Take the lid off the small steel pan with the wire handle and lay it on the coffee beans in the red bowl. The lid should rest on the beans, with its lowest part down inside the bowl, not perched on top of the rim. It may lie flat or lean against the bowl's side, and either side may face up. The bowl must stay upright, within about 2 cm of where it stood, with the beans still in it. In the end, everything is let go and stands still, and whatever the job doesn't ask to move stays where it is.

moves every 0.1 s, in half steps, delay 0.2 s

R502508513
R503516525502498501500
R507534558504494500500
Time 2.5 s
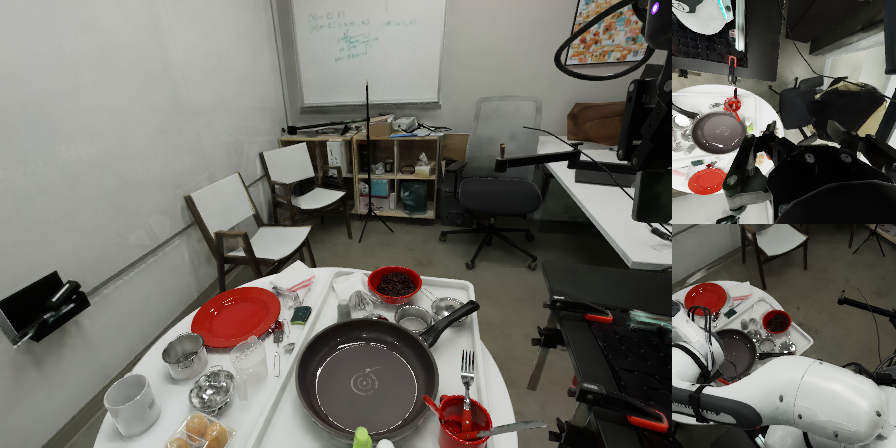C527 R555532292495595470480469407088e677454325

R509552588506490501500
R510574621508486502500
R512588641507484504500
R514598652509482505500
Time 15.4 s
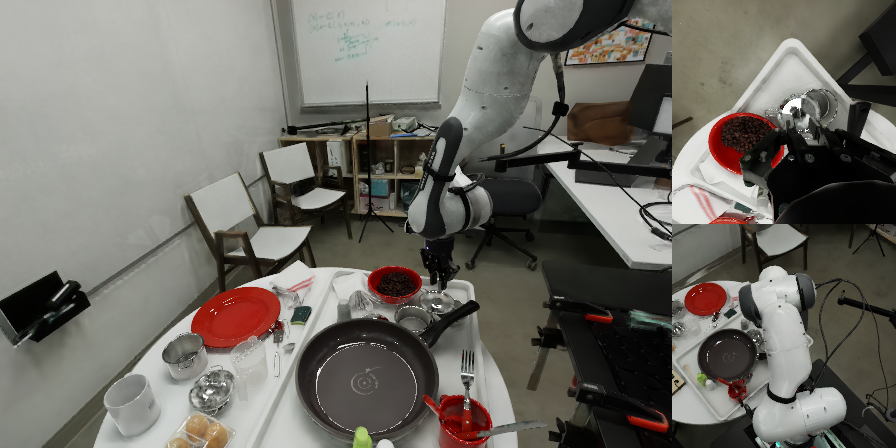C527 R562650437503600499544498410031e585490382

R502480489501498506500
R502482489501498506500
R501486494
R500490496
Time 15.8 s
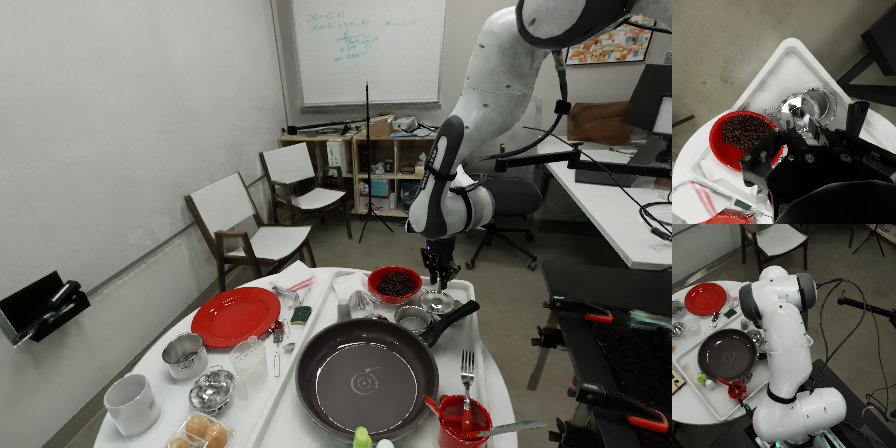C527 R562649436501600500545499411031e586489381

hold
hold
R499506502
R498506503
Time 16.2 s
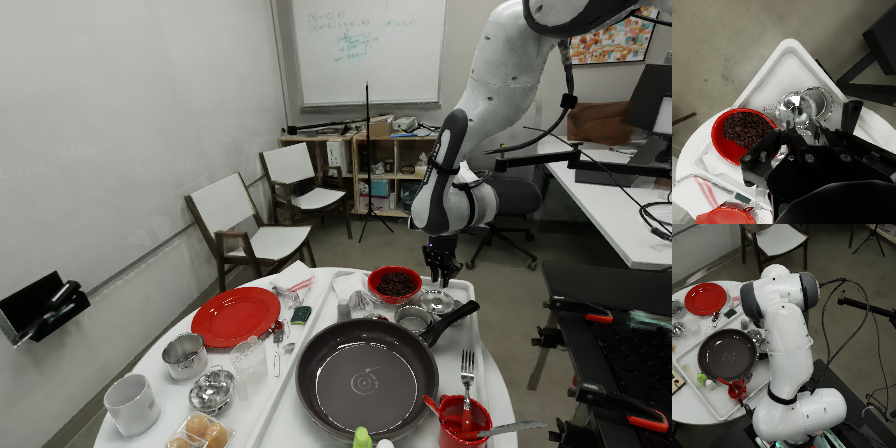C527 R563647435500600500545500411031e587487381

R498506503
R498506503
R498506503
R498506503
R498506503
R498506503
R498514503500500500491
R498522503500500500491
R498536503500500500492
R497548505
R496542507
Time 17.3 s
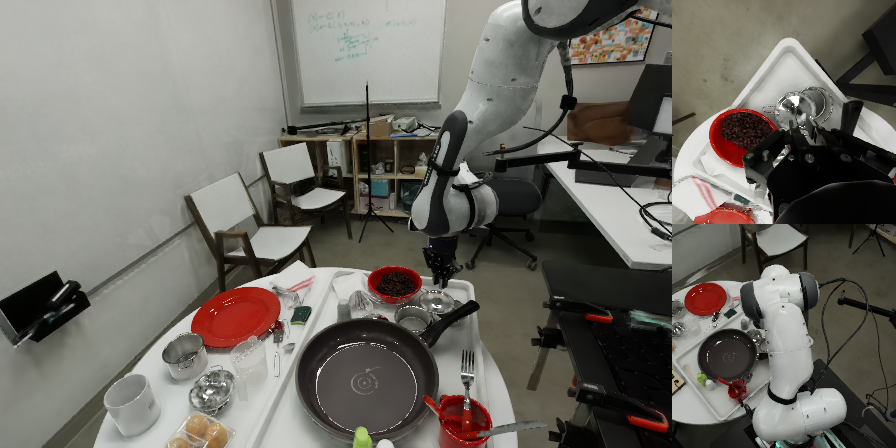C527 R563648435500600500546500411021e587488382

R498542508
R496538510
R495530509
R495528509
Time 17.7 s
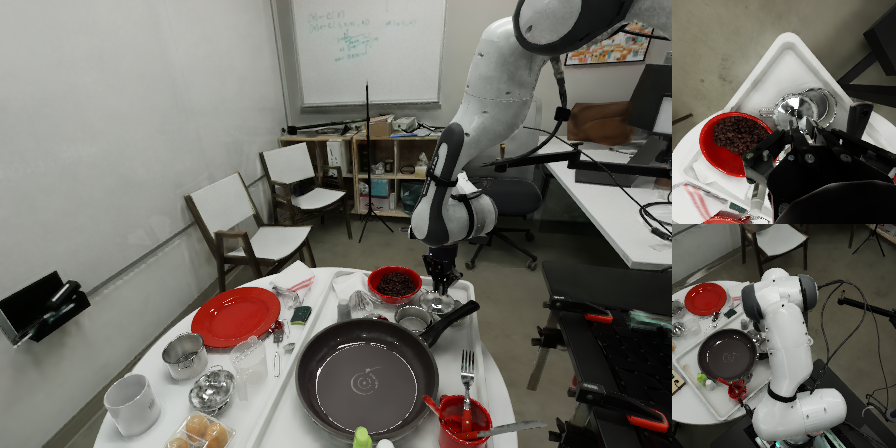C527 R563654435501600500545500411021e586493384

R495526509
R495524509
R496524507
R496524507
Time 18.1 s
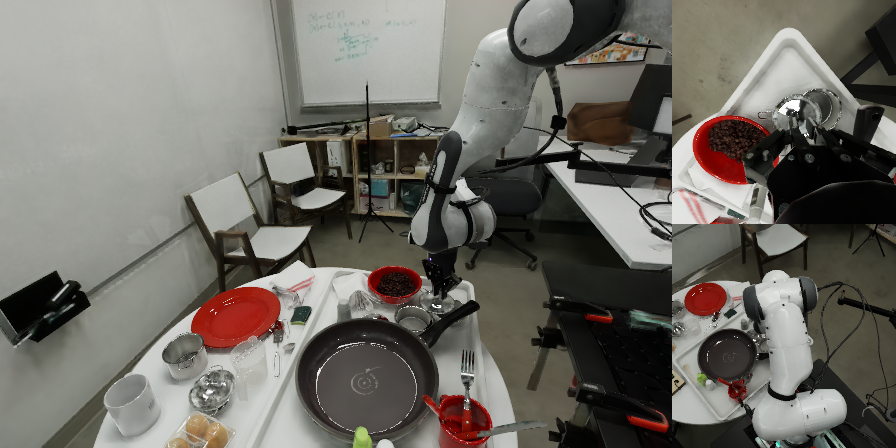C527 R563658435501600500545500411021e585496385

R496520507
R496516507
R496510507499500502478
R496508507499500502478
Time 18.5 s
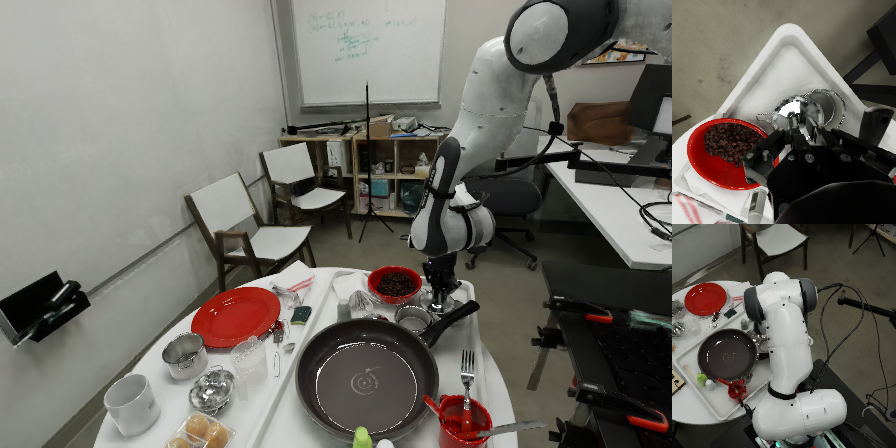C527 R563660435501600500545500411021e585498386

R496504507499500502481
R497504505499500502491
R498504503
hold
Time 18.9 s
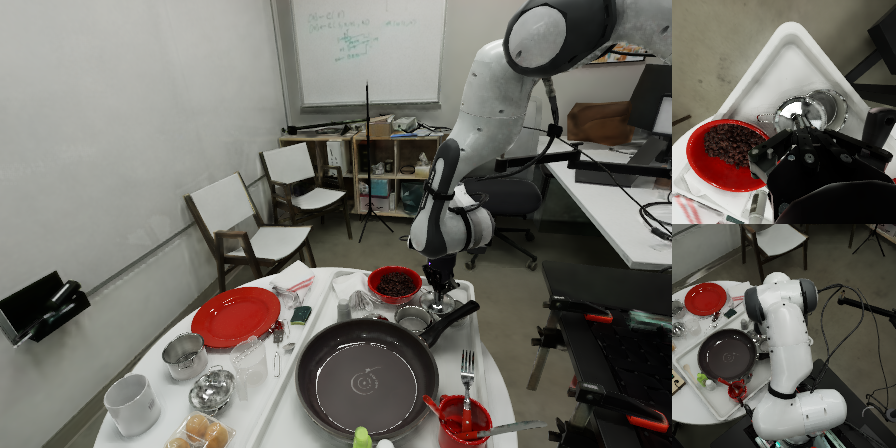C527 R563661436500600500545500411002e585499386

hold
hold
R499504497
R499504497
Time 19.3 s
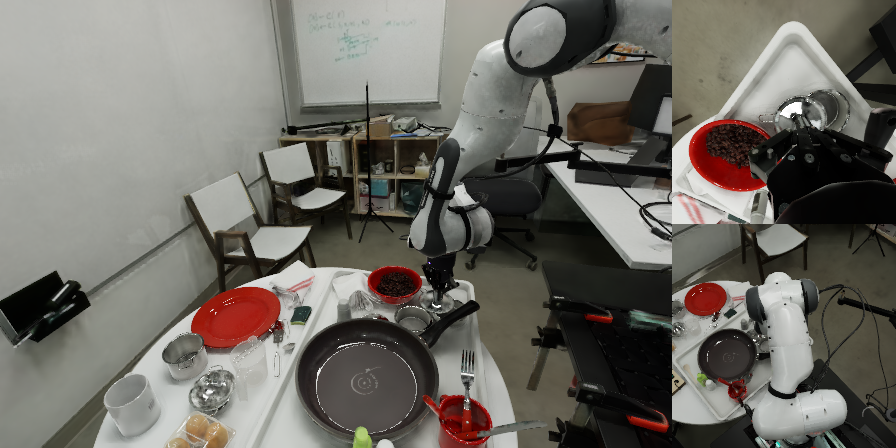C527 R563661436500600500545500411002e586498387

R499504497
R499504497
R499504497
R499504497
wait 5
R502496497
R502490497
R508480491
R515470488
R519452484
R524434480
R524414480
R522398483
R521396485
R521400485
R515416491
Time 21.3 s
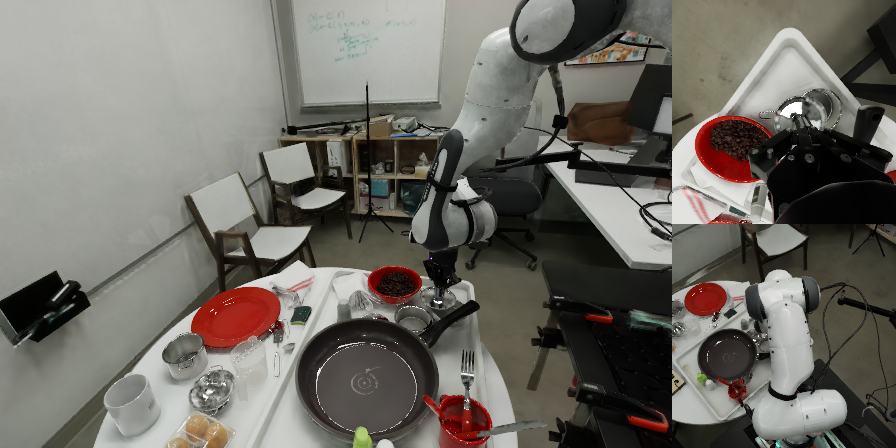C527 R563654435499600500545500411002e587493385

R508430495
R484448511
R461460525
R460466527
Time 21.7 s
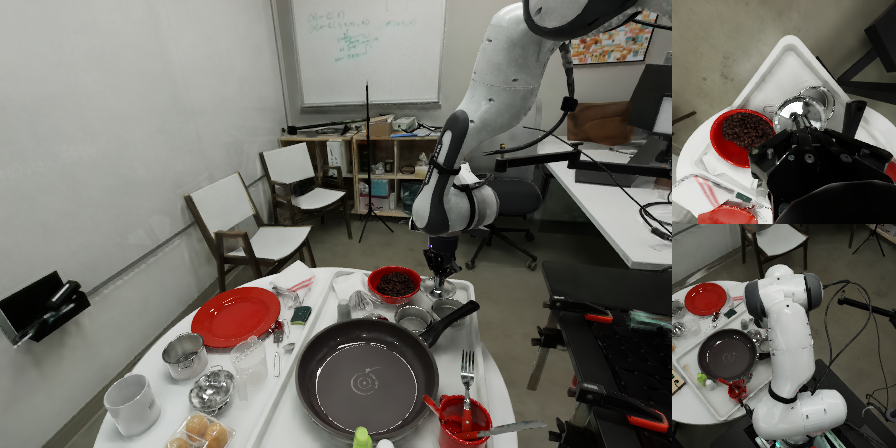C527 R562647436498600499545500411002e588488383

R447474540503502495498
R442482549503504495498
R438490556503504495498
R439496557503504495498
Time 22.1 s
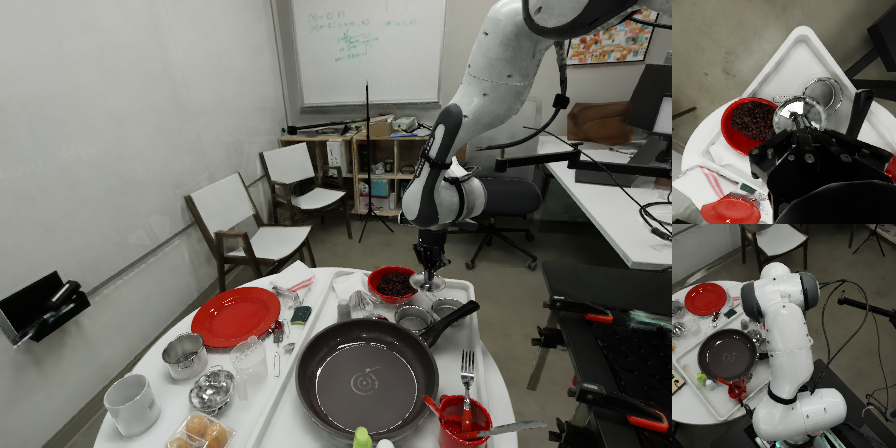C527 R553644440498600498547500412002e586488382

R446498554504504493498
R456498548504506493498
R465496542504506493498
R472492534504504493498
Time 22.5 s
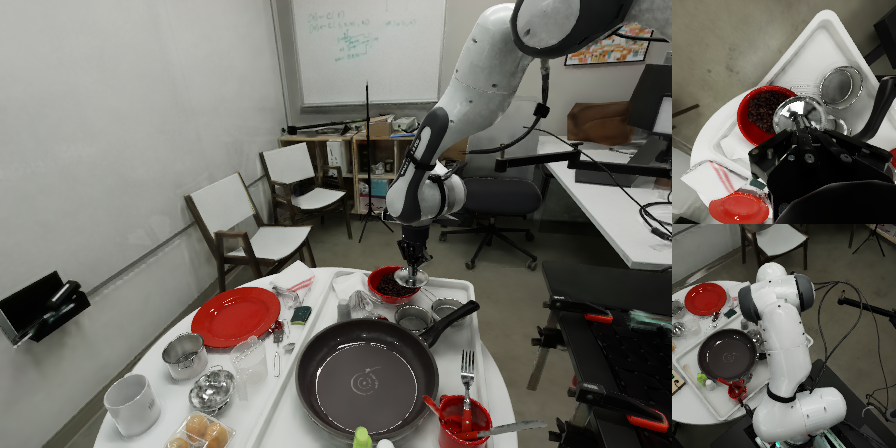C527 R544645446498600498547499412002e583493382

R483490527504504493498
R488490523503504495498
R490490520503504495498
R490490520503506495498
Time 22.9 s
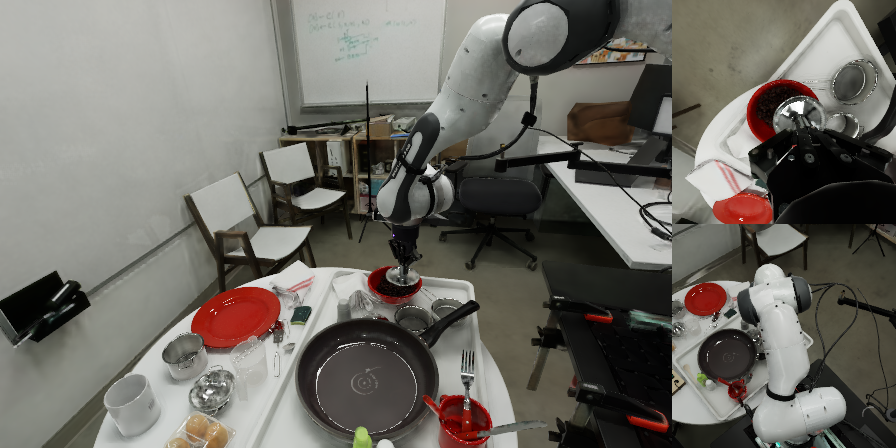C527 R540646450498600498547499412002e582497383

R490490520505506496498
R490488520506506494498
R493488519504504493498
R496486514504504493498
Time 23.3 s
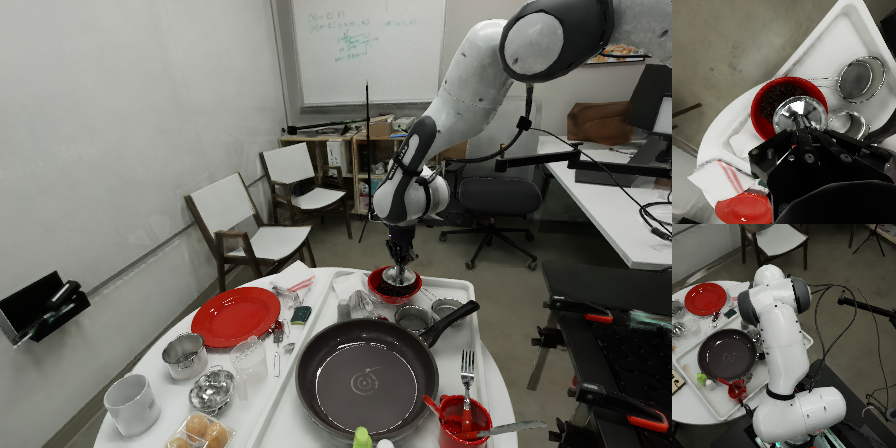C527 R538647451497600498547500412002e581499383

R500484512504504493498
R504484509504504493498
R505482508503504495498
R505482508503504495498
